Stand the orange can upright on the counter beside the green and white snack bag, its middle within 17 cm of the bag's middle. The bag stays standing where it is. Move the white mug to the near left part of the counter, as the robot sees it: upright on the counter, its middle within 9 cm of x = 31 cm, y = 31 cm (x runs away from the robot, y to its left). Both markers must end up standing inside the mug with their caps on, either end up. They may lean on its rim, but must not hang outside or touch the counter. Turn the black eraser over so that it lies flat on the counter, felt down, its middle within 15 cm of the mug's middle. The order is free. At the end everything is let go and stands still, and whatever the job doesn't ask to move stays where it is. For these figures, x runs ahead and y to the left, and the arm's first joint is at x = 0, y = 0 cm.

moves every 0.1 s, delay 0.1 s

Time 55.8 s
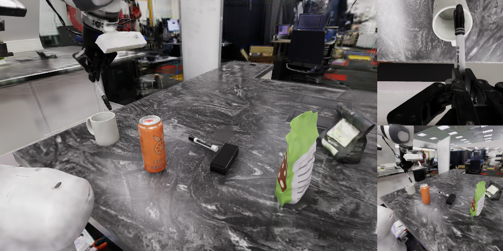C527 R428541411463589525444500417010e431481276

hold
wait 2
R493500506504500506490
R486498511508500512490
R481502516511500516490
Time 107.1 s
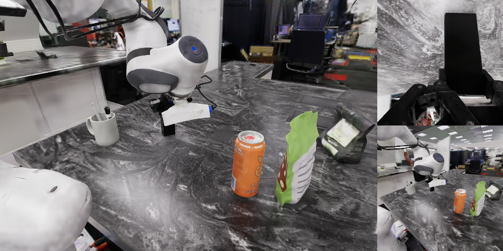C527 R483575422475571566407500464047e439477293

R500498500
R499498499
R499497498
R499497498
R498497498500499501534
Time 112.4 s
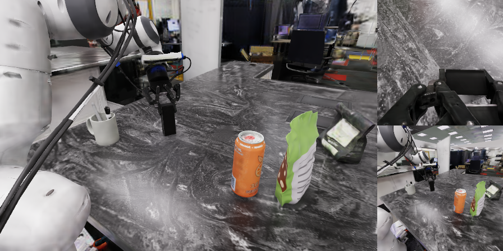C527 R484574417527570434407501463047e446492350

R498504500
R498504500
R498504500
R498504500
R499504499
R499504499
R499504499
R499504499
R499504499
R499504499
R499504499
R496497499507499503490
R493490499513498506490
R489490499520496509490
R489489495524494510490
R490489489525493510490
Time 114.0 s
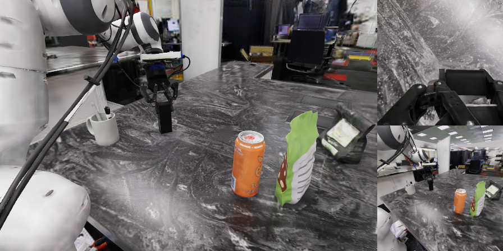C527 R480574421521581445407499463047e445489345

R490490484525492510490
R489495482525491510490
R488500482526491510490
R488504482526491510490
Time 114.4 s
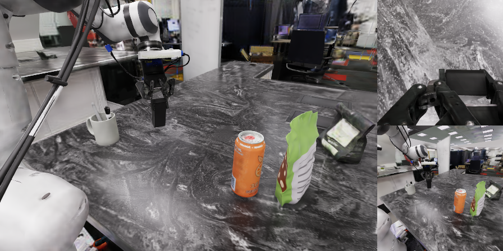C527 R475573422512593467409498459047e442482330

R488507482526491510490
R489508482525491510490
R489508482525491510490
R489507482525491510490
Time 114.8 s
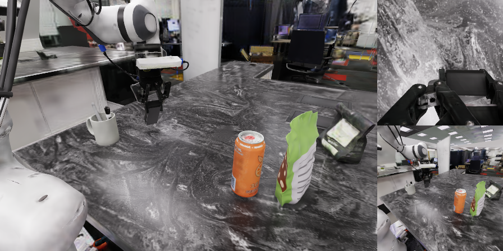C527 R470576422501600490411496455047e438478316

R489507483526491510490
R489506484526491510490
R488507484526491510490
R487507485526491510490
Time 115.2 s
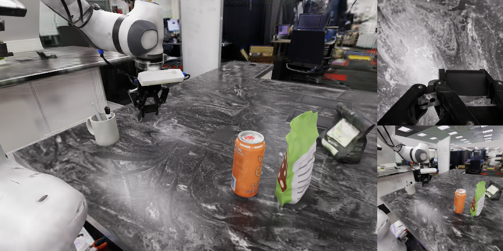C527 R465579421485597516414495449047e435476304

R485508486525491510490
R485510487525491510490
R485511487525492510490
R485513488525492510490
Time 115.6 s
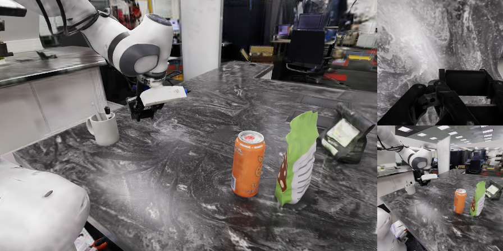C527 R460582421471589534417494445047e436476299

R486514487525492510490
R489515488521493507490
R492516489518494505490
R496511490512495501490
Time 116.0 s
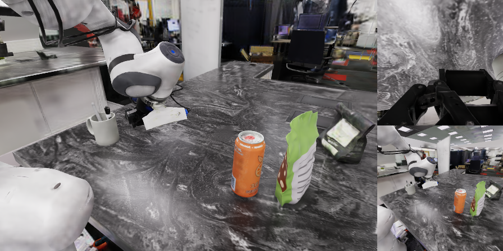C527 R456587419458576550420494441047e439477297

R498511492509496499490
R499511494507496498490
R500509495506496497490
R501510494505497496490
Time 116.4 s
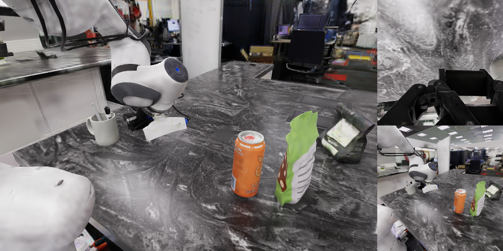C527 R455590419455572553420495440047e441477298

R501511493504497496490
R501510493504497496490
R502510493503497496490
R502509493503497496490
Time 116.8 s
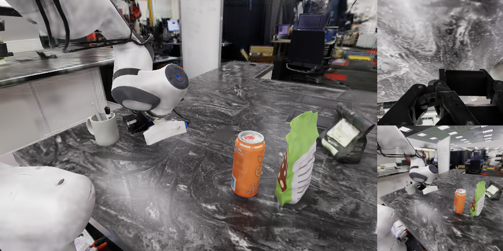C527 R455592419455571554421496439047e441477300

R502508493503497496490
R502506494503497496490
R502505494503497496490
R502504494503497496490
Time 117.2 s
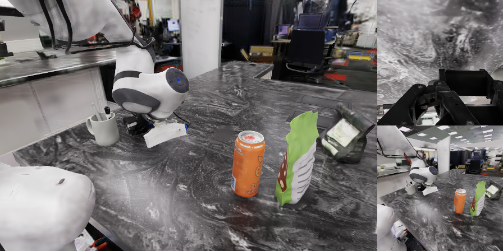C527 R455594419454571554421495439047e442477301

R503502494504498496490
R503501494504498496490
R503501494503497496490
R502501493503497496490
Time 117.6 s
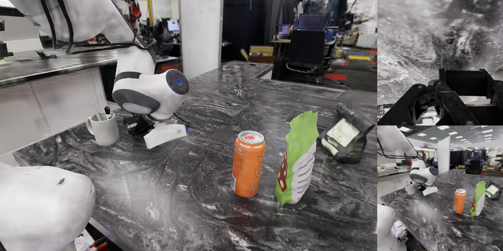C527 R455594419455570555421497439047e442477301

R501501494502498496490
R500500494502498497490
R499498496
R499496497
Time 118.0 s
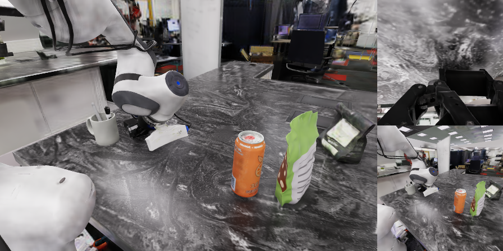C527 R456595418456571555422500437047e442477301

R500496498
R500497499
hold
hold
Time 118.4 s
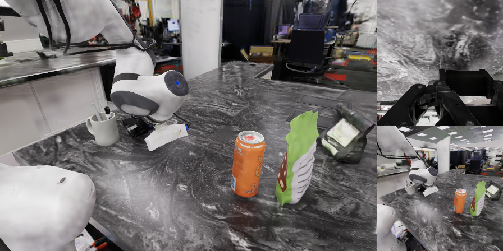C527 R455594418456570556422501437047e442477299

R501502500
R501502500
R501502500
R501502500
R501502500
R501502500
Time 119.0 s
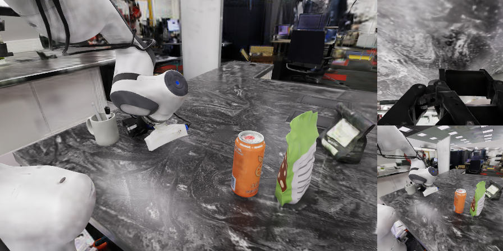C527 R455594417456570555423501437047e442477299

R501502500
hold
hold
hold
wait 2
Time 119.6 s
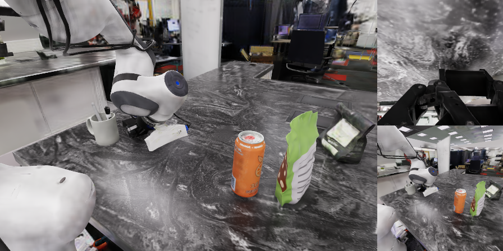C527 R455595417456571555423501437047e442477299

hold
R501499502
R501499502
R501499502500501500521
R501499502500501500521
R500499502500501500521
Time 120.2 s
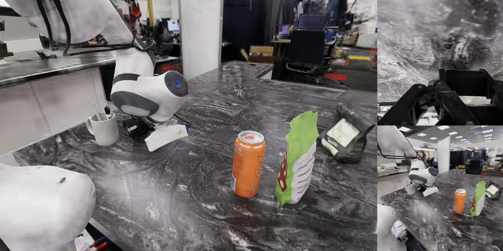C527 R456595417456571555422501437053e442477299

R500499501500501501515
R500499501500500500506
hold
hold
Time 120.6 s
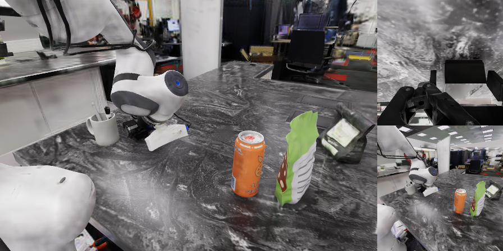C527 R456594418456571555422501437069e442477299

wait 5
R499487500
R499472500
R499459499
R498448498
R496444496
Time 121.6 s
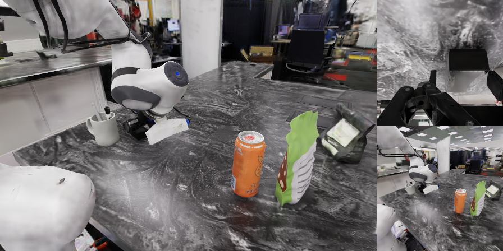C527 R457588419457572554422501437069e441477295

R495444494
R495446492
R495448492
R500458486
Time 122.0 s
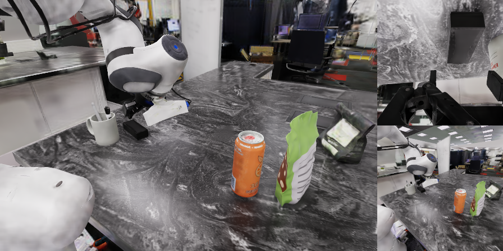C527 R457572419457571556422502438069e438478285

R505468480
R506487480
R503500483
R499509487
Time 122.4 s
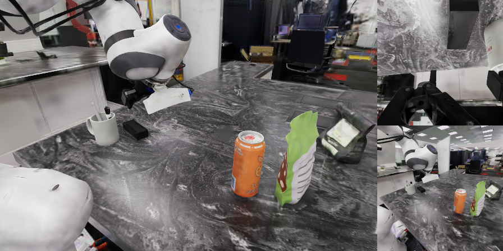C527 R460565416458571557421502438069e436480280

R497513488499498502500
R497513489
R499513491
R500513492
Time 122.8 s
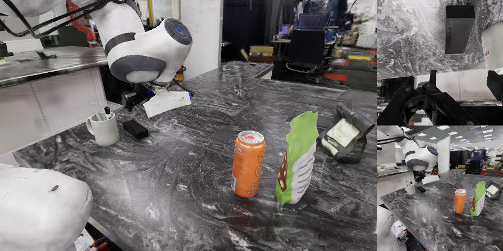C527 R459568414457572555421500439069e436480279

R500512493
R500510494
R500507495
R499504496
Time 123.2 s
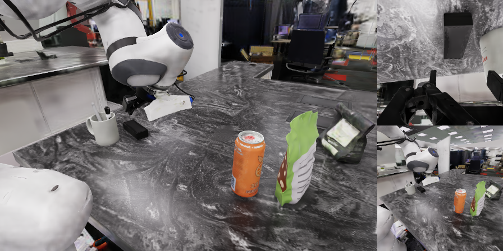C527 R460570413457572554421499438069e436480280

R499503497
R499503497
R499502497
R498501498
